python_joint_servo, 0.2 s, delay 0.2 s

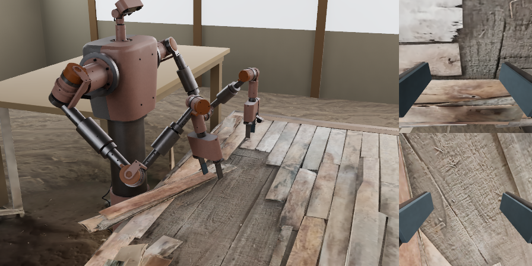R joints 143 -83 -123 -96 37 119 -16, 441 -154 118, 22 13 -97, 86 -49 13, 78. L joints -114 -86 103 -110 -14 133 -19, 447 403 89, -2 -2 -100, -2 -100 2, 78. Camera 943 -1679 864, -32 88 -34, 94 34 0
right.servo_j([2.493, -1.449, -2.140, -1.669, 0.654, 2.082, -0.271])
right.gripper.move(0.078)
left.servo_j([-1.993, -1.497, 1.796, -1.916, -0.249, 2.316, -0.329])
left.gripper.move(0.078)

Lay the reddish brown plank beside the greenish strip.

right.servo_j([2.460, -1.445, -2.327, -1.785, 0.824, 2.156, 0.011])
